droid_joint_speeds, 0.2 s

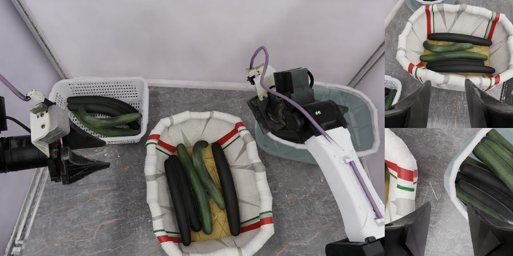R joints 15 109 116 -57 3 -18, 459 -196 257, 63 13 -77, 46 -86 23, 48. L joints 6 88 119 -89 68 56, 280 191 414, 30 -90 -31, -95 -32 2, 44. Camera 70 20 888, 49 -1 -87, 0 -100 1

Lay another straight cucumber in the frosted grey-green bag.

[0.19, -0.04, -0.02, -0.10, 0.00, 0.28, 0.44, 0.00, 0.00, 0.00, 0.00, 0.00, 0.00, 0.49]
